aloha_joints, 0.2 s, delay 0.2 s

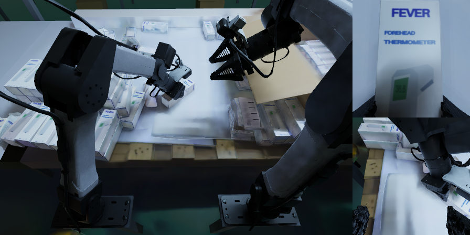R joints -4 97 94 -86 -55 -89, 314 -110 245, 6 82 -58, 100 -8 -1, 73. L joints -25 119 78 -17 12 18, 438 -14 26, 38 -41 -83, -73 -69 0, 43. Camera -80 -2 546, 60 0 -80, -1 -100 0
[-0.439, 2.081, 1.368, -0.299, 0.201, 0.310, 0.46, -0.068, 1.702, 1.633, -1.497, -0.953, -1.558, 0.78]

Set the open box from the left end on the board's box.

[-0.443, 2.037, 1.403, -0.445, 0.197, 0.306, 0.72, -0.068, 1.702, 1.633, -1.497, -0.953, -1.558, 0.79]
